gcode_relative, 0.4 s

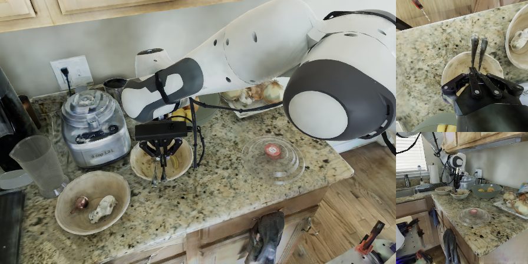R 565 307 74, -21 7 -97, 31 95 -1, 7. Camera 19 450 741, 65 -31 -69, -43 -90 0

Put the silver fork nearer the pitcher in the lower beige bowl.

G91 G1 X0.5 Y0.2 Z-11.4 A0.0 B-0.1 C0.1 S0.0
